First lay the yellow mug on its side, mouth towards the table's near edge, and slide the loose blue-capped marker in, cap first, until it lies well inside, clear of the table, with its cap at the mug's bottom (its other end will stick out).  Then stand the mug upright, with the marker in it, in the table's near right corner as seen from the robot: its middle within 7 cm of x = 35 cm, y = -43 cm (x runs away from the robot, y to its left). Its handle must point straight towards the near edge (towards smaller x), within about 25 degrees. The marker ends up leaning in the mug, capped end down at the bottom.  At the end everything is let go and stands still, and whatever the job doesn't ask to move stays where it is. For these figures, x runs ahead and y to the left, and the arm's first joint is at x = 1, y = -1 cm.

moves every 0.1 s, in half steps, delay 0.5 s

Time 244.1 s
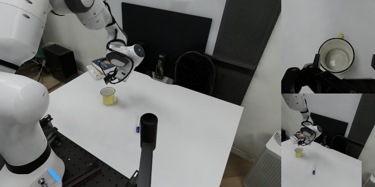C538 R460670492452577542579517558084e443530403

R506490515500508500500
R504492512498506500500
R503494510498506500500
R503496508
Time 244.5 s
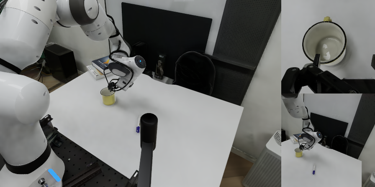C538 R464680491456579543585521548084e443538406

R501496506
R501498504
hold
hold
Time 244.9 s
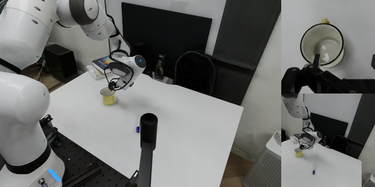C538 R465679493457579544586521546084e443538406

hold
hold
hold
hold
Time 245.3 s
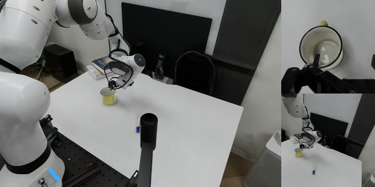C538 R465678494458579544587522545084e442538407

R486516514500488500475
R473526526500478500475
R464536531500470500475
R469538527500472500491
R475542520498480500476
R482538513498486500476
R485534508498490500477
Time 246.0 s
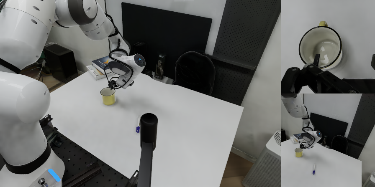C538 R464679495457579544586521546068e442540407

R487528506498492502493
R487524506498492502500
R487522506498494502500
R485520506498494502500
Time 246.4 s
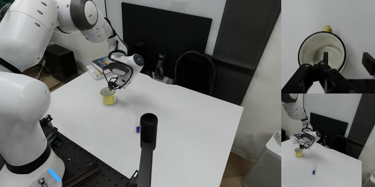C538 R460683499454579540582520554042e441545409

R485520506
R488516504
R492512503
R494510501
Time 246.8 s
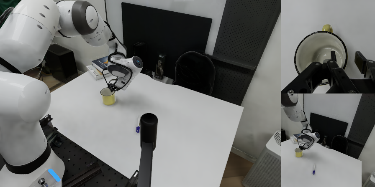C538 R458687500453579540581520555035e441548411

R496506501
R496506499
R496506499
R495506497
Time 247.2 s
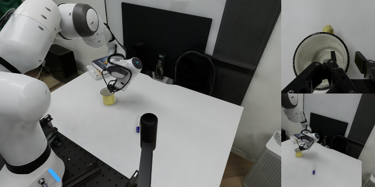C538 R457688501453579539581521555035e441550411

R496504499
hold
hold
hold
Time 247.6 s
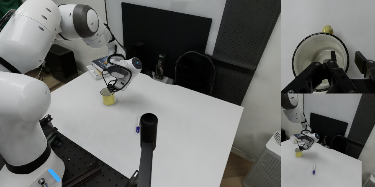C538 R457689501453579539581521555035e441551411

hold
hold
hold
hold
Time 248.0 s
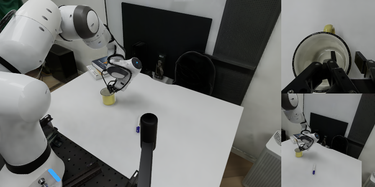C538 R456690501452579538580521556035e441551411

hold
hold
hold
hold
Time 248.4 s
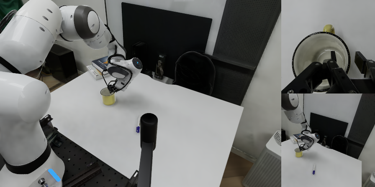C538 R457689501452579538580522556035e441551411

hold
R500498498500500498465
R500498498500500498465
R500498498500500498465
R500498498500500498481
R500498498500500500490
R500498498500500500490
R500498498500500500490
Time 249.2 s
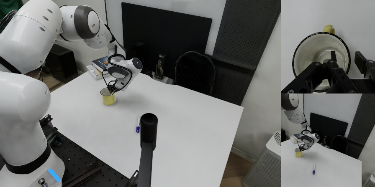C538 R456689501452579538580522556019e441551411

hold
hold
hold
hold
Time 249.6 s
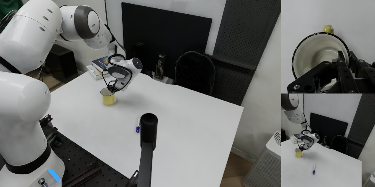C538 R457689501452579538580522556011e441550411

R518468485503498495490
R536436471505496491490
R556422456511488478490
R565414444516482469490
R568420436517478465490
R565432432517478465490
R550448442514482472490
R553456444516484473490
R557460445516484473490
R559464447517484475490
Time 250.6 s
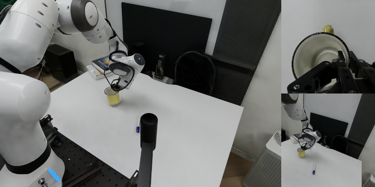C538 R467681496460583539578508563011e441542409

R567464446517484475490
R571462445519486475490
R575462445518486473490
R577464442518486473490
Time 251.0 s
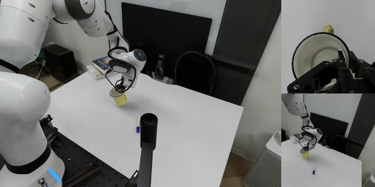C538 R476676487469586541571492570011e442534405

R577466442518484473490
R577468442518484473490
R577470444518486473490
R579472444518486473490
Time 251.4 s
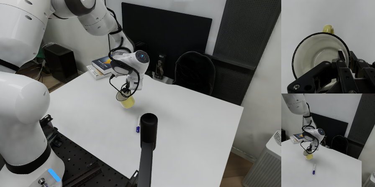C538 R486674479477587544563479575011e444530402

R579472444518486473490
R557474461513490480490
R557476463513490480490
R559476463515488478490
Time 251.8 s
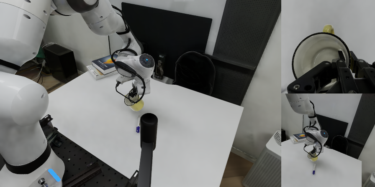C538 R498673469485586548552466578011e448527399

R569476458518486473490
R554478466515490480490
R559480463518488481490
R565482462517486479490
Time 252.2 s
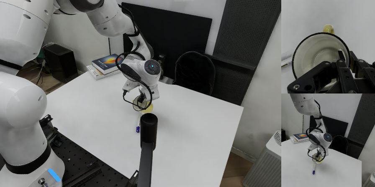C538 R508672461491585551543457579011e452526396

R575484457521484475490
R560486467517490479490
R564492465517490477490
R568498464516488473490
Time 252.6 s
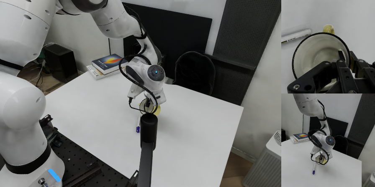C538 R516672454497584555533449580011e456525394

R573502461516484471490
R583510456518482469490
R590514451519482467490
R587514459519484467490
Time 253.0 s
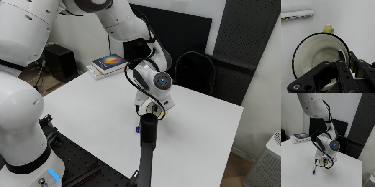C538 R525671447501580560523441578011e460526391

R592518463521484465490
R594522464521482461490
R580518478517486467490
R580524478519484465490
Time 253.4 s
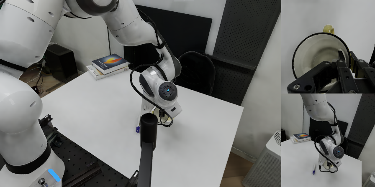C538 R533673439505576565508435575011e465528389

R576526481519484463490
R569522488517486465490
R563526487516488469490
R555526492514490474490
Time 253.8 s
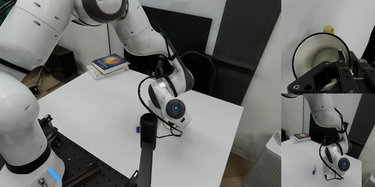C538 R543676431510569572492429570011e471533386

R550524497513490476490
R546520499513492476490
R543516502511494478490
R539510502510496482490
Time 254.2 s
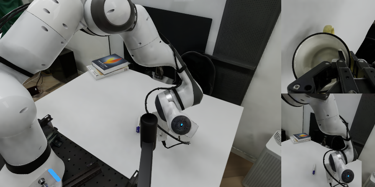C538 R549680427512563577477427564011e477539384

R535508505508498485490
R533508507508500487490
R529510508506500489490
R527510506506500489490
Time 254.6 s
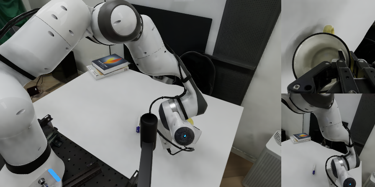C538 R552684425513559580469426560011e480544383

R527506506507500491490
R527504506507500491490
R525502504507500491490
R525502504507502491490
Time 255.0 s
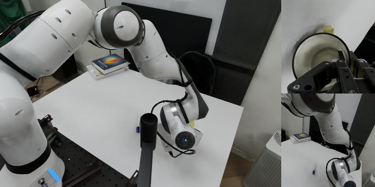C538 R553686425513558580467426559011e481547383

R523502503505502491490
R523502503505502491490
R521502503505500493490
R516502502503500495490
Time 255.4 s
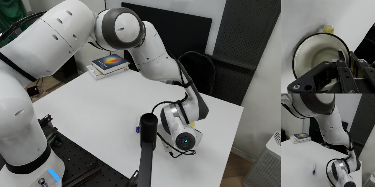C538 R553687425513558581466426558011e482548383

R510500501
R504498499
R500498500
hold
